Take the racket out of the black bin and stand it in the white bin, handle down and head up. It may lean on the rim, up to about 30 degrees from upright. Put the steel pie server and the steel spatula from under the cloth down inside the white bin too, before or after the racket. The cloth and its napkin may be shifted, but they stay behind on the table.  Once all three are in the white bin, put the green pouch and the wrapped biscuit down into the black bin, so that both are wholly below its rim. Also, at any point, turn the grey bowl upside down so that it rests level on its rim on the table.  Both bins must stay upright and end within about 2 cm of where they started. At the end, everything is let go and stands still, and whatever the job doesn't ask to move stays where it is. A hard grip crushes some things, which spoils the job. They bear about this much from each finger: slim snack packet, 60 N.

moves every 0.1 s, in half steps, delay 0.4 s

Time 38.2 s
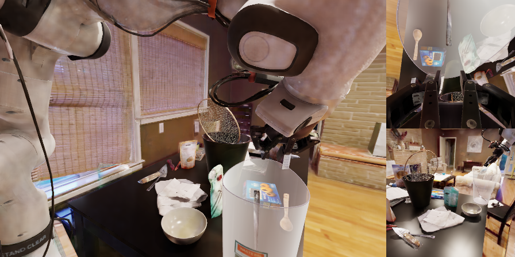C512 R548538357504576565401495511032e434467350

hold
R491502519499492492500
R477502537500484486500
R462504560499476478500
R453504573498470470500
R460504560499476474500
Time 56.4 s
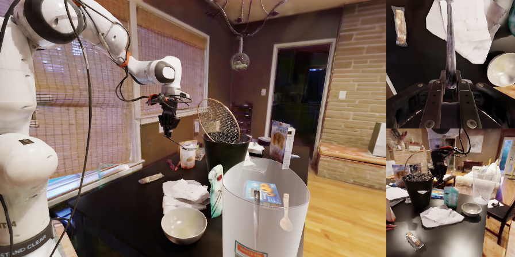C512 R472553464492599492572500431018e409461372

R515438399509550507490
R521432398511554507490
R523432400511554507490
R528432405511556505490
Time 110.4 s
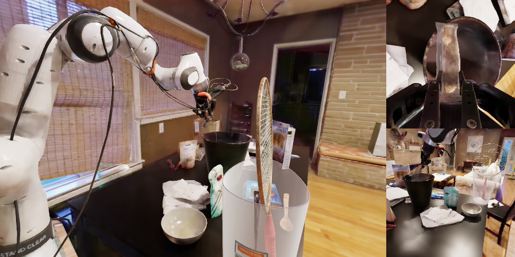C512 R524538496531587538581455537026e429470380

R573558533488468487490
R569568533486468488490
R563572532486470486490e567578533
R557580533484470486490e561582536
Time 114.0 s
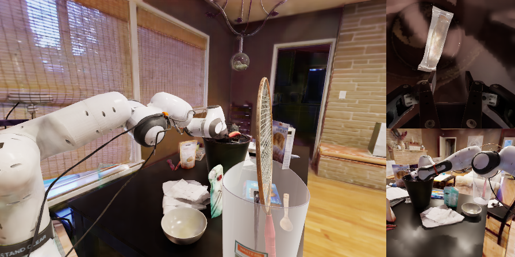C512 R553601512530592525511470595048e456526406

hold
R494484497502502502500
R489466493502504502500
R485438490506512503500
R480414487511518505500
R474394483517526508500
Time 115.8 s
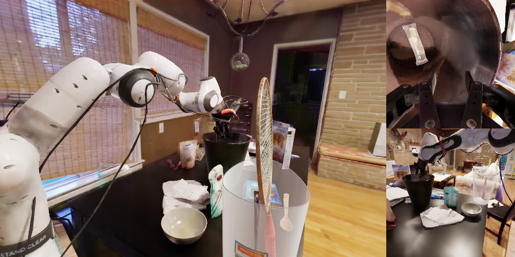C512 R548560509537586536556449565048e449494394

R479504481
R484504484
R486500486
R486498486
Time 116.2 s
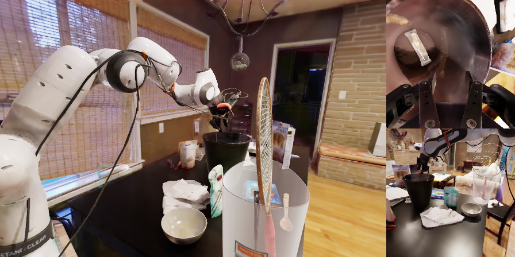C512 R545552504537585537565448555048e445485389

R488498489
R491500493
R494502499
R498504502
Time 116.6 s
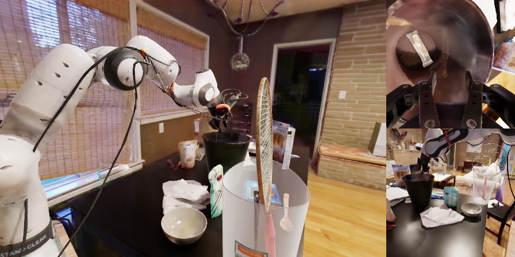C512 R544552503537585538566447553048e444484388

R503504504
R504502503
R504500503
R505500505
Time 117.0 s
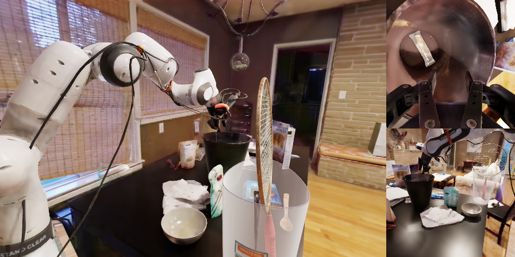C512 R542552502537585538567448553048e442482387

R505500505
R503500506
R503500506
R503500506
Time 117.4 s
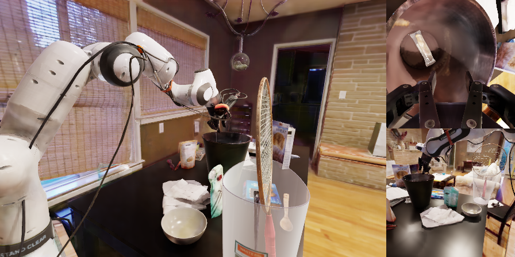C512 R542552501536585538566448554048e442482387

R503500506
R503500506
R503500506
R503500504
R503502504
R501502504
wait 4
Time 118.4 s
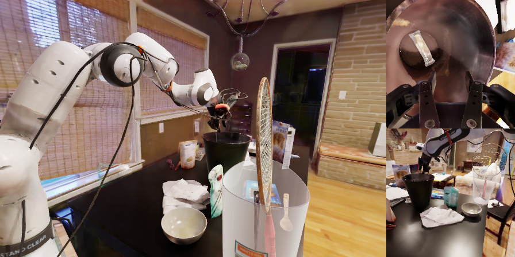C512 R542552502537585538566448554048e443482387

hold
hold
hold
hold
hold
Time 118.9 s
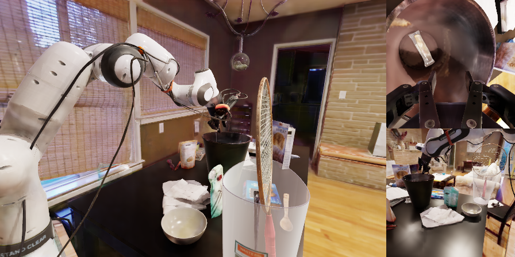C512 R542552502536585538566448554048e443482387

R495498480501508504500
R491494463503516508500
R484492438506528513500
R476490412508538517500
R467490391509544521500
R459492378511548523500
R462494400508536517500
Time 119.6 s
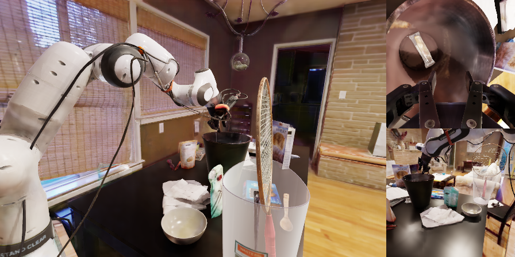C512 R542552502536585538568448551048e442482387

R460502396508538517500
R457510393511540519500
R464510412508534515500
R465516404508536515505
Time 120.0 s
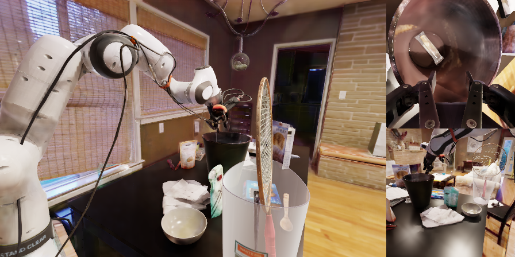C512 R541551492534587537581453535048e439477383

R464522398510540517505
R466518414510532515500
R467524408510534515500
R465530402512538516500
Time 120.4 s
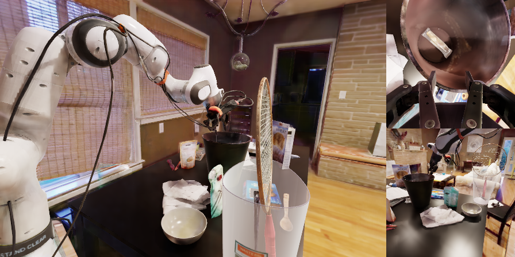C512 R538552482532588536589459520049e434471378

R469524417510534515500
R468532412510536515507
R467536408512538516507
R469530419510532513505
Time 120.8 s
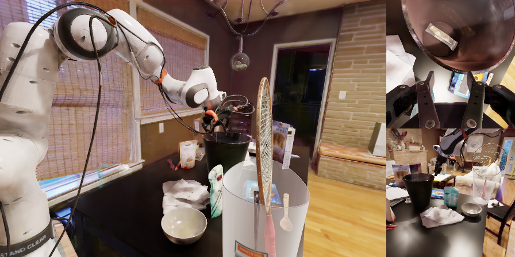C512 R535556472530588536594466504053e430468374

R470536413510536515500
R470538413512538515500
R471532423510534513500
R472532427510532511500
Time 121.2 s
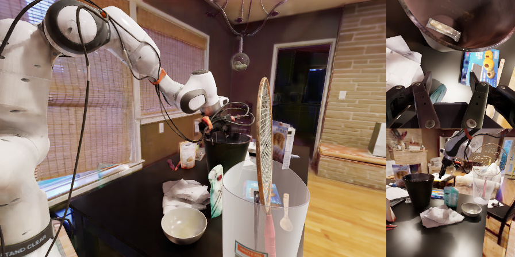C512 R533562461528589537596476485060e427466371

R475528435507528509500
R476524439507526509500
R476520445505524507500
R479516450505520507500
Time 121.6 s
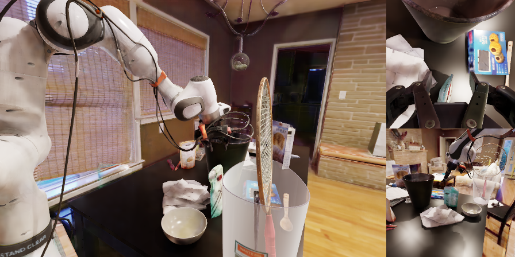C512 R531568453527588538594484470060e425464369

R480512458505518505500
R481508462503516504500
R481506464503514504500
R481506466503512504500
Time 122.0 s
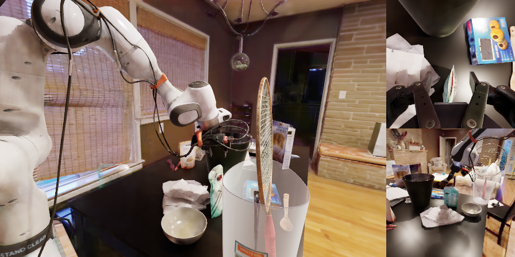C512 R530572448527588539591489461060e424464368

R481506466503514504500
R484504470500510502500
R484500474500508500500
R485496478500506500500
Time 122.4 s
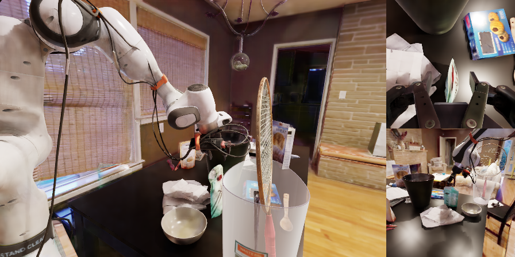C512 R530574445527588539589492455060e424464368

R485494480
R483494482
R483494482
R486494484
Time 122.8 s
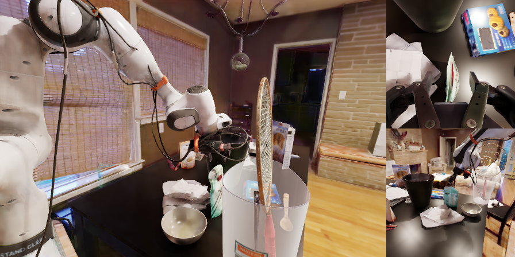C512 R529576443527588539588494452060e424464367

R488496489
R493498495
hold
hold
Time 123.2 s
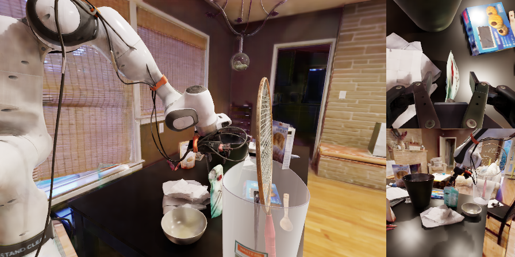C512 R529575442528588539587494451060e423463367

R504502503
R504502503
R504502503
R504502503
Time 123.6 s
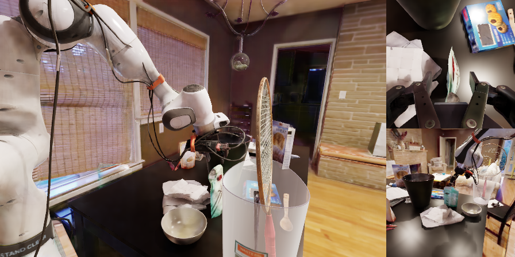C512 R527575440528588538587494451060e421462366

R504502503
R504502503
R504502503
R504502503
R504502503
R504502503
R504500503
R504500503
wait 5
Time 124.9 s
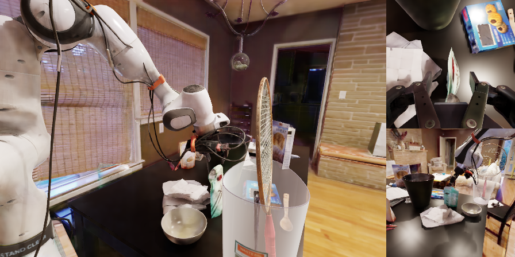C512 R527575441528588538587494450060e422463366

R500514500
R500530500
R500552502500500500490
R503568504500500500490
R501570504500498500487
R503566504500498500495
R502542502500498498460
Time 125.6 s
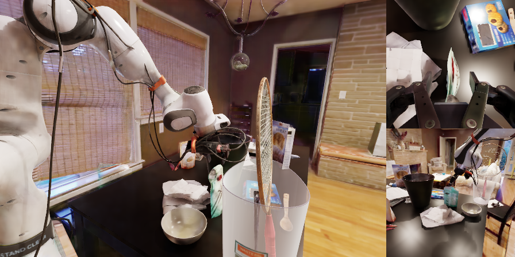C512 R528577441528588538586494450059e423463367

R504520501500498498460
R504504501500498498460
R502496502500496498468
R502496500500496498477
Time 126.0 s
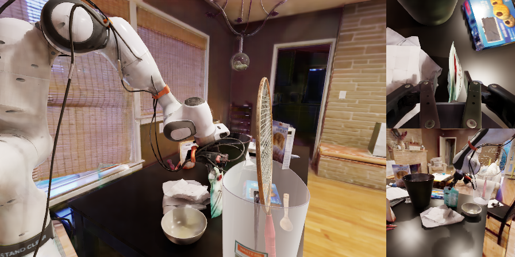C512 R528588441528588538586495449042e429466369

R500498498500496498486
R498500498500498500490
R498500498500500500491
R498500498500500500492
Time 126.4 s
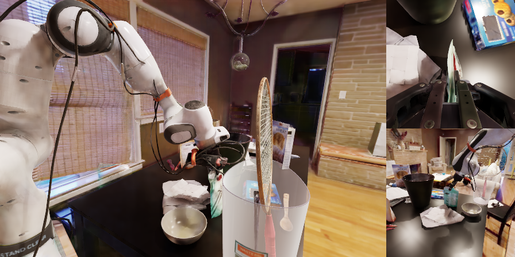C512 R528588442528588538586494449012e431467369

R498500498500500500492
hold
hold
hold
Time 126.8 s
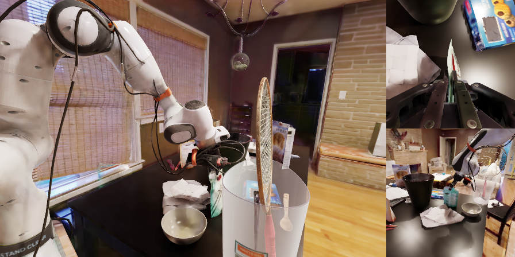C512 R528588442528588538587494450008e431467369

hold
R496466497
R493434495
R491390493
R486358488
R484350484
R481358480
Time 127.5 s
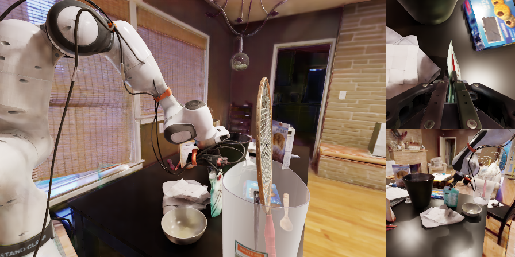C512 R529587442528588538587494451007e430467369

R483404480
R487448482
R492482483497502504493
R496500484495502505493
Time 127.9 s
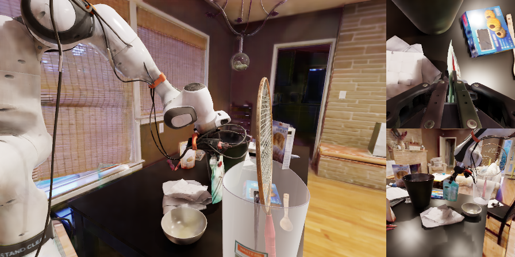C512 R528570442529587540587494451007e421462366

R496504486495502505493
R497500490
R497496496
R498494502
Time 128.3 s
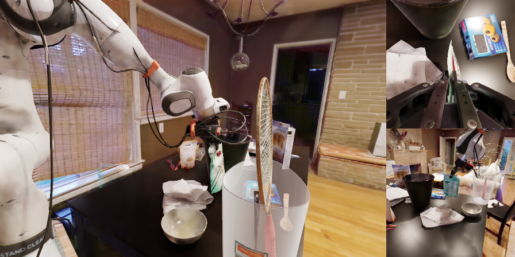C512 R527560441529587540587494451007e413460364

R499492504
R499492504
R499494504
hold
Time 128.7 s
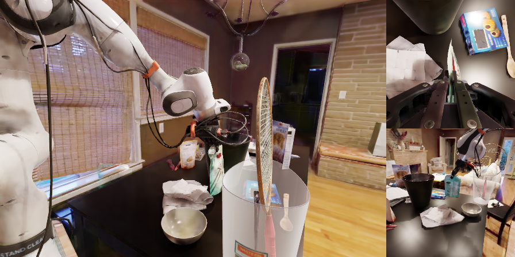C512 R527562439528588538587494451007e414460364

hold
hold
hold
R514476502502502498493
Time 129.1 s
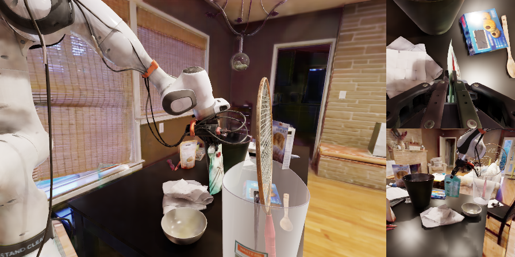C512 R526561440528588538587494451007e413460364

R525450505503504496493
R540416509503506494493
R548392512505506491493
R555374517505508491493
R559366520507508491493
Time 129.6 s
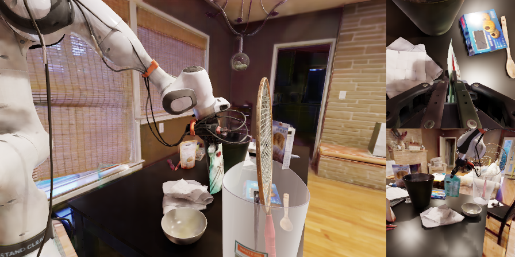C512 R527559440528588538587494450007e413460363

R561366530507510491493
R560368538509510491493
R558376555509508493493
R556384569511508494493
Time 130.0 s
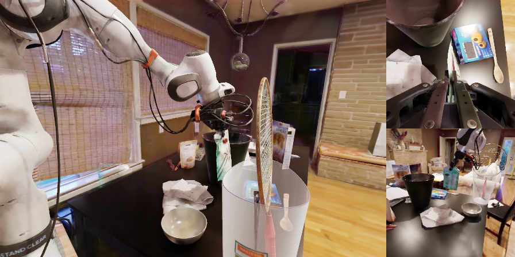C512 R534543442534586539584491447007e411459363

R551398596514506496493
R550412616516504498493
R543440623516502500493
R539460622516502500493
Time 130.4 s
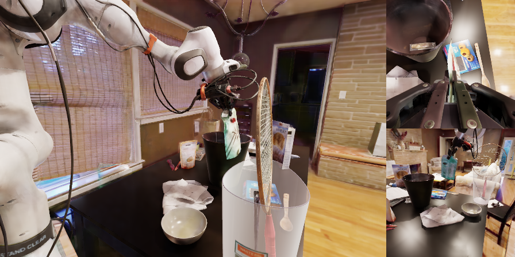C512 R541522446540582540581488442007e411459363

R536474616514502502493
R532490615512502502493
R528500615512502502493
R525508614511502505493
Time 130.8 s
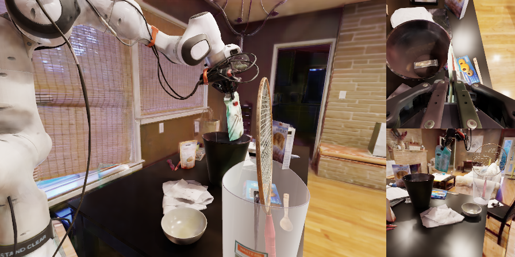C512 R545507460544578544579490439007e417461366

R521524612511502505493
R521536608509502505493
R518546605507502505493
R519560594505502505493
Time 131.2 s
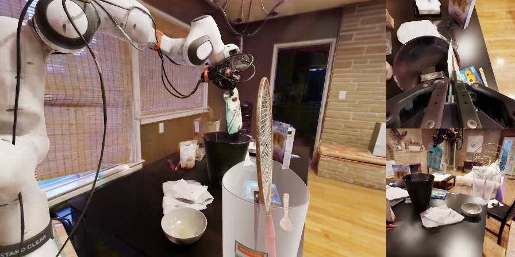C512 R547504475544576547578494438007e424465371

R518570586503504506493
R517578580501504506493
R516584571499504506493
R515590563497504504493
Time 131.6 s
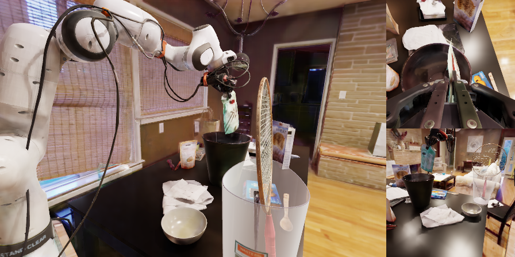C512 R547508489543576548577497436007e431469377

R514594557497504504493
R514570543
R511572537497504504493
R510578533496504503493
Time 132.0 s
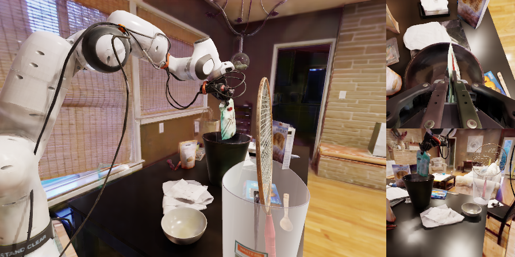C512 R546521499541579546576499435007e436476384

R509590533494506503493
R508576529496504503493
R506582529494504503493
R508584527494504503493
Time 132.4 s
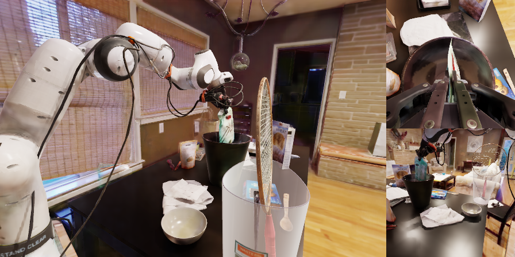C512 R546530503540581543575499433007e439480388

R508596527492504503493
R507578523494504503493
R507582523494504503493
R507586523492504501493
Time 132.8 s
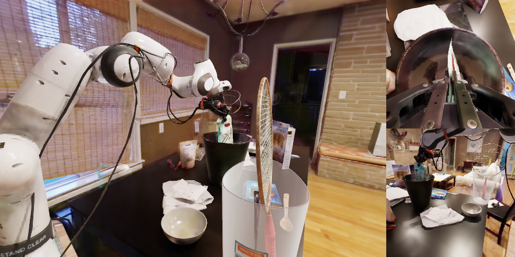C512 R546541506540583538573497432007e441484392

R505592522492506501493
R505602524492506501493
R505608524492506501493
R507586521494504501493
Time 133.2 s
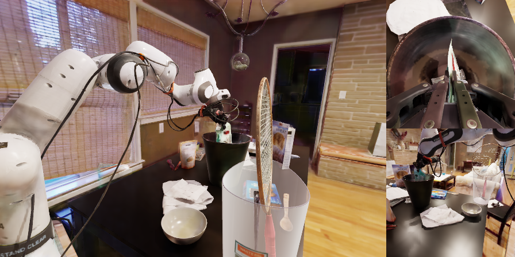C512 R546552508539585534571495430007e442488396

R509578519
R508572517498502498493
R510566513
R508562513
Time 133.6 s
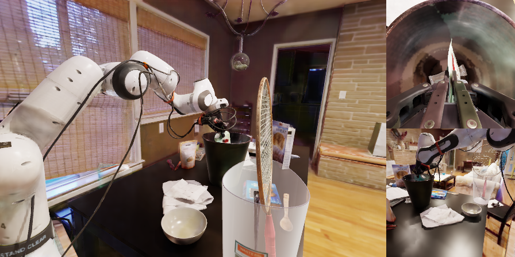C512 R545565510540587528569492428007e443493400

R508546515
R508530515
R508520513
R508514513
